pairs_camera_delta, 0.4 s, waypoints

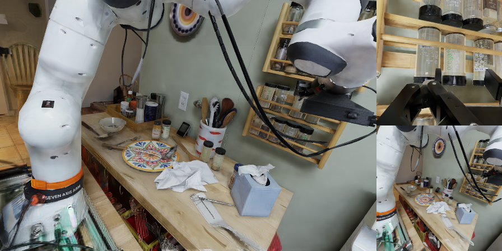R 405 -86 609, 25 17 95, -92 -26 29, 59. Camera 507, 18 -91 -38

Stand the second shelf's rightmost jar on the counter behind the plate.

position x=+60 y=+1 z=-6 rotation rx=+1.3 ry=-2.3 rz=+1.8 grip=-1
